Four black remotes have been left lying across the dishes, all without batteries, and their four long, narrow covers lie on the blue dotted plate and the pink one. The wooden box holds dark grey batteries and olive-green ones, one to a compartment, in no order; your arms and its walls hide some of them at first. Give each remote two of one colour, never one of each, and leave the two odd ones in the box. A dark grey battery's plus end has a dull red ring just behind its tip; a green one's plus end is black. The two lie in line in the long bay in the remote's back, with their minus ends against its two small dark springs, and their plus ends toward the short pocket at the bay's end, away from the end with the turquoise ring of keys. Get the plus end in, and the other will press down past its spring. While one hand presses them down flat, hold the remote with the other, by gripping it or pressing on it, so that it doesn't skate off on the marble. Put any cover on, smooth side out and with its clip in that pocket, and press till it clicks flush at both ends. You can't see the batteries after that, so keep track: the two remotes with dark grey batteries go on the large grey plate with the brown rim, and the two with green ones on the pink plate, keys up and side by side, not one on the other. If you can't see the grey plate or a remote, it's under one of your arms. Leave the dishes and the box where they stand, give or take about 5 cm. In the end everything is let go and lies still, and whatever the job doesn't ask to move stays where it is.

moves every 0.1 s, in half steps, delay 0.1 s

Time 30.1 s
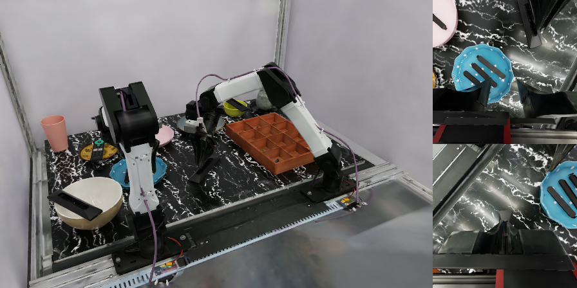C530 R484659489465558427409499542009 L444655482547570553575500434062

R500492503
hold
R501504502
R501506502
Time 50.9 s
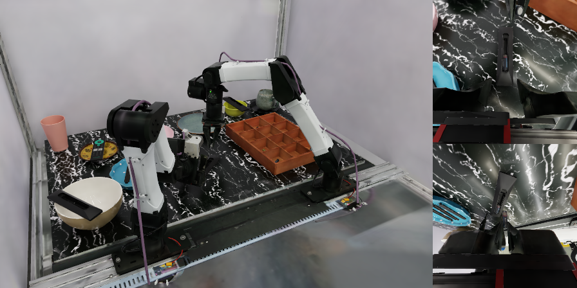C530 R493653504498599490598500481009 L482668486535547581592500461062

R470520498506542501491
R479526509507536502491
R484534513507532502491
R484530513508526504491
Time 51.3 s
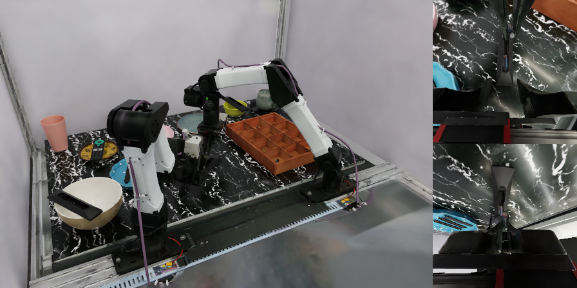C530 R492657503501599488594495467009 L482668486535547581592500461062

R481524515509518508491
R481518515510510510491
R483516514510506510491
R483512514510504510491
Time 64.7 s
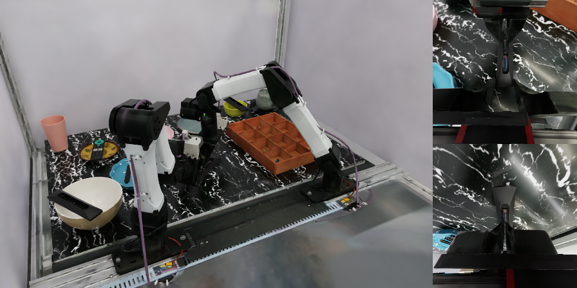C530 R491667506506599512591499458002 L483669487535546582592500460043

R501524502
R501524502
R509534498497498497500
R516544495497498493500
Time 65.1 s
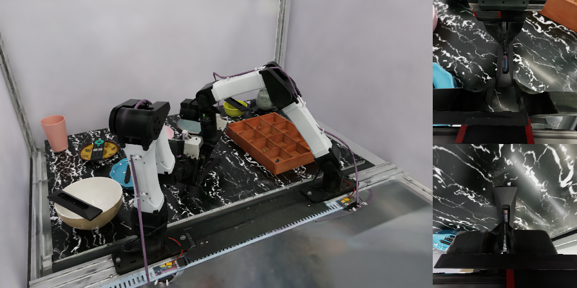C530 R491667507505599512591500458002 L483669487535546582592500460043

R525558493494498487500
R529564492495498484500
R531564490495498484500
R529560492495498484500
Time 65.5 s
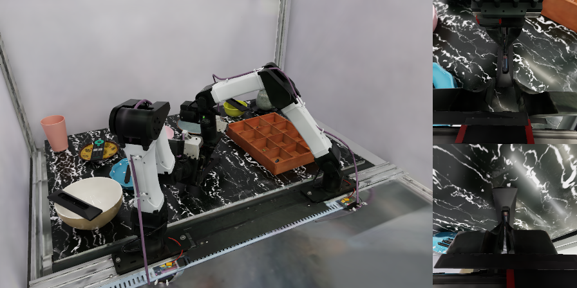C530 R491670506507599511591499458002 L483669487535546582592500460043

R529556492495498484500
R519534495497498493500
R509514498499498498500
R509514498
R509516498
R509516498
R509516498
R509516498
R509516498
R509516498
R510516497
R512514498
R513514497
R512514498
R512516498
R510514497
R506508498
R500500500500500500500
R500474500
R500450500
R500450500
R497456500
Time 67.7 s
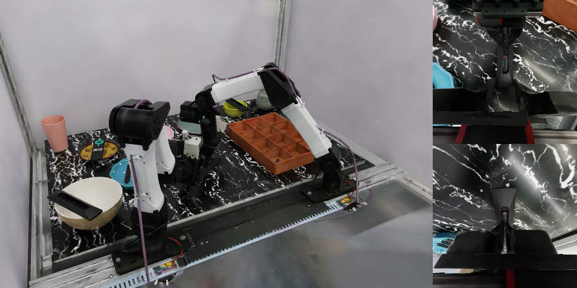C530 R491667506507599511591498458002 L483669487535546582592500460043

R491474479
R487482462
R480484457
R479486455
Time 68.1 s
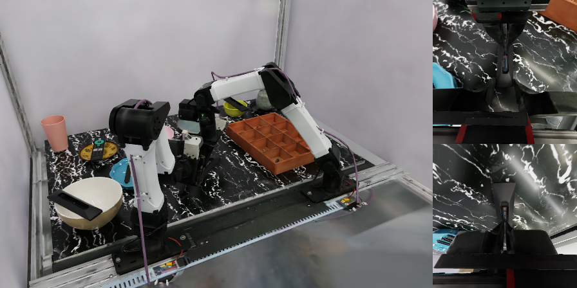C530 R490667502507599511592498460002 L483669487535546582592500460043

R479488465
R483490475
R485490479
R486492480500502503500
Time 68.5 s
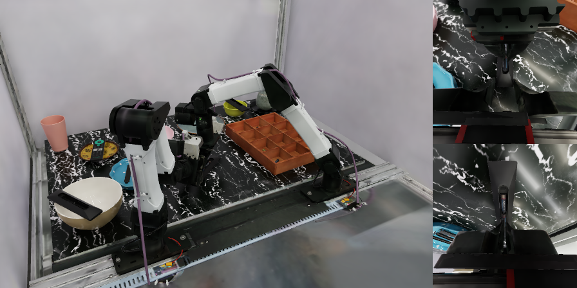C530 R488666497507599512592499460002 L483669487535546582592500460043

R486494480
R487494484
R488500489
R489504493
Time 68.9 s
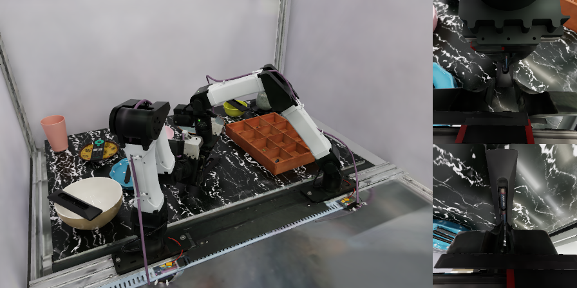C530 R487667495507599512592498460002 L483669487535546582592500460043

R490502498
R490498498
R490498498
R490496498
R490498498
R490496498
R490496498
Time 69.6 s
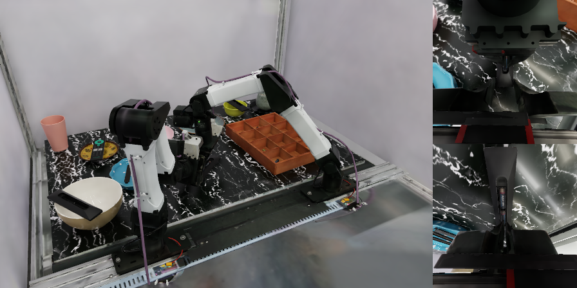C530 R487667495507599512592498460002 L483669487535546582592500460043

R490496498
R493496498
R493496498
R494496499
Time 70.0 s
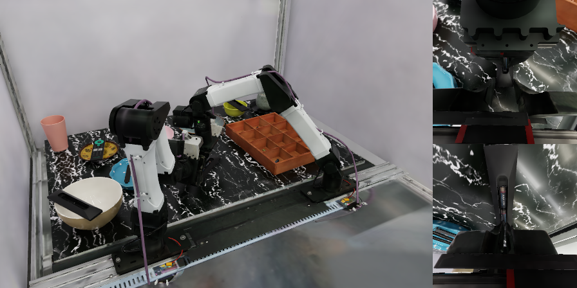C530 R486667495507599512591499459002 L483669487535546582592500460043

R497496500
R497498500
hold
hold
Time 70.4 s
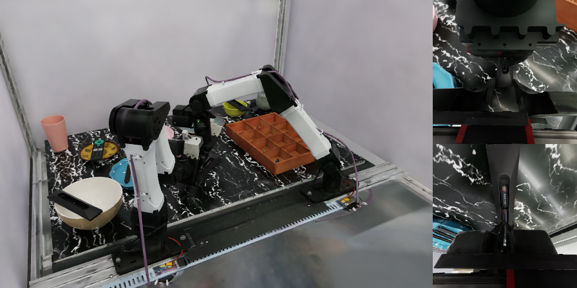C530 R486667495506599512591500459002 L483669487535546582592500460043

R501504502
R503508503500502500500
R502514506
R506520508
R508522507
R512524506
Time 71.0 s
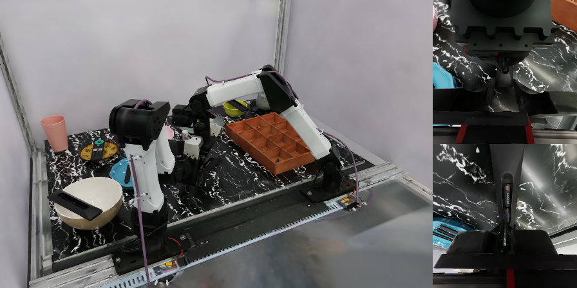C530 R484667495503599512591502459002 L483669487535546582592500460043

R523536502497502490500
R531546500496502485500
R538558500495502481500
R543562499495502478500
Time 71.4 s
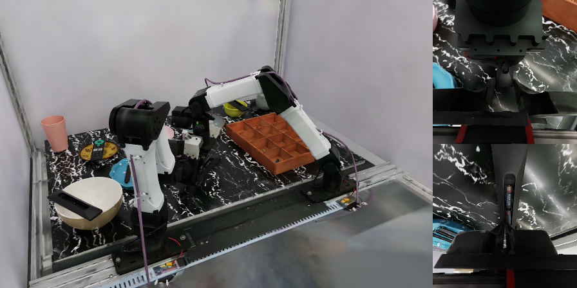C530 R484669496503599512591502459001 L483669487535546582592500460043

R547560498495502478500
R547560498495502478500
R547560498495502478500
R538540500497502484500
R527518501498502491500
R527520501498502491500
R528520503497502490500
R528520503497502490500
R527520501497502490500
R527520501497502490500
R528520500497502490500
R526520500498502491500
R526520497498500491500
R526520497500500490500
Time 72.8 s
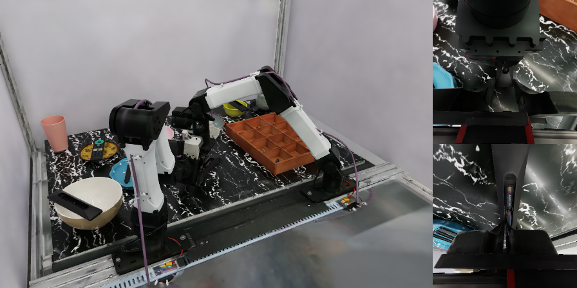C530 R484669496503599512591502459001 L483669487535546582592500460043

R527520499498500488500
R527520499498500488500
R526520500498500488500
R527520499498500488500
R527520499498500488500
R514510499498500494500
R500502500500500500500
R500484500
R500466500
R501468502
